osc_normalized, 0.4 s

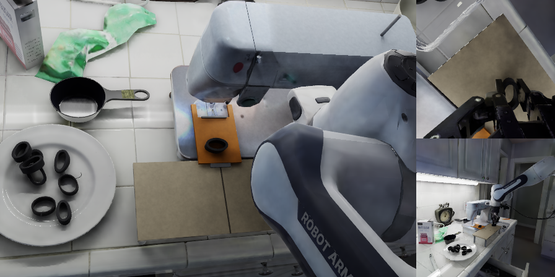R 638 -93 102, -1 0 -100, -79 62 1, 21. Camera 457 198 709, 41 -27 -87, -12 -96 25

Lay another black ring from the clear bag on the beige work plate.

[-0.001, 0.004, -0.004, -0.004, 0.000, 0.001, 0.99]
